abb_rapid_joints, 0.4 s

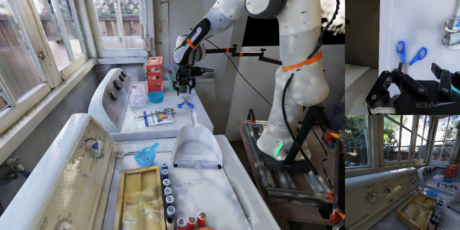R joints -1 18 -33 -124 14 138 24, 458 -315 81, -3 0 -100, 93 37 -3, 75. Camera 385 679 558, 12 -83 -54, -99 -15 0
MoveAbsJ [-1.5,17.8,-33.0,-124.0,13.9,138.0,24.2], vmax, fine, tool0;
g_MoveTo 75.3;

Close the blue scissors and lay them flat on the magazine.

MoveAbsJ [-2.5,19.4,-33.6,-125.1,17.9,141.3,30.7], vmax, fine, tool0;
g_MoveTo 75.4;
